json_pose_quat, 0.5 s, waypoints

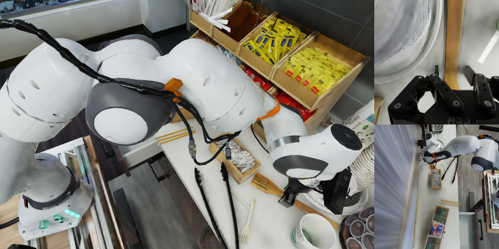R 638 -326 10, -1 0 -100, -91 -42 1, 53. Camera 226 -392 708, 29 55 -78, 88 -47 0
{"arm": {"position": [0.638, -0.326, 0.010], "rotation": [0.004, 0.844, -0.537, -0.003], "gripper": 0.053}}

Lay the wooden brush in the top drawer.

{"arm": {"position": [0.639, -0.326, 0.010], "gripper": 0.008}}
